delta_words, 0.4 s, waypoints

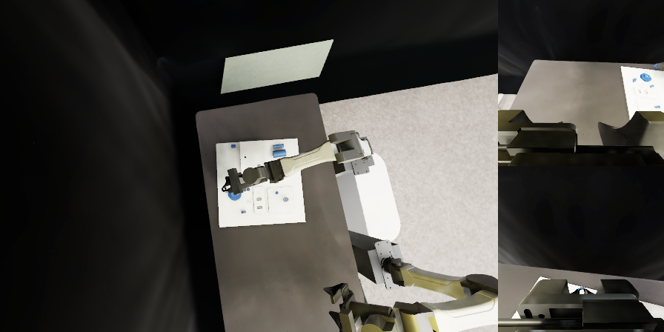R -110 963 60, -89 38 -26, -28 0 96, 12. L 258 835 -322, -73 67 -13, -19 -2 98, 73. Camera 1058, -1 99 16, 100 1 0

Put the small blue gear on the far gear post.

R left 1 down 32 near 7 tipaway 1 tipright 3 close 12 L down 1 tipaway 0
